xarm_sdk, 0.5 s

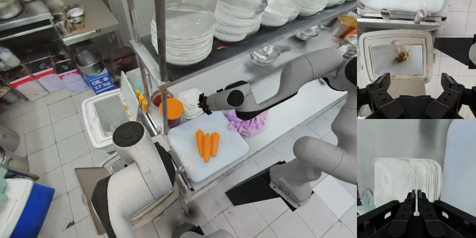R 558 -116 157, 57 0 -82, -82 1 -57, 3. L 332 309 296, -1 0 -100, -100 -2 1, 85. Camera 149 305 946, 43 -28 -86, -52 -85 2
right.set_servo_cartesian([557.6, -116.4, 157.1, -145.4, 0.1, -90.4])
right.set_gripper_position(35)
left.set_servo_cartesian([332.3, 308.7, 296.3, 179.5, -0.2, -88.7])
left.set_gripper_position(849)

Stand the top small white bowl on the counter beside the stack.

right.set_servo_cartesian([554.1, -122.4, 172.5, -144.3, 0.0, -90.4])
right.set_gripper_position(2)
